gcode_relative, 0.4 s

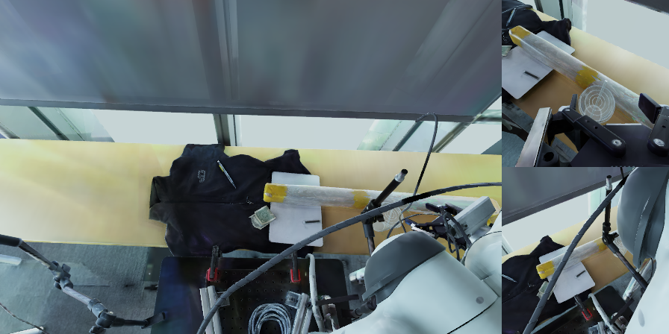R 471 -479 226, 65 42 -63, 58 -81 5, 87. Camera 145 13 1029, 50 3 -87, 6 -100 0

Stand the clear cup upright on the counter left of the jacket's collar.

G91 G1 X-21.9 Y-5.6 Z-42.1 A4.0 B-4.0 C-4.2 S87.4
